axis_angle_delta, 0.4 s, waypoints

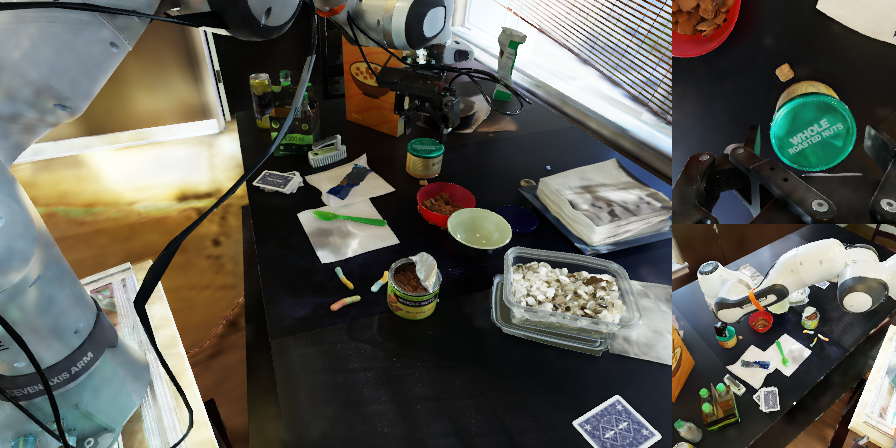R 753 205 101, 5 -5 -100, -30 95 -6, 88. Camera 148 -411 553, 39 66 -64, 85 -53 -3

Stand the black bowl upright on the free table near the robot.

position: -5.1 -6.3 3.6; rotation: -0.75 -0.05 0.66 6.6; gripper: 8.8
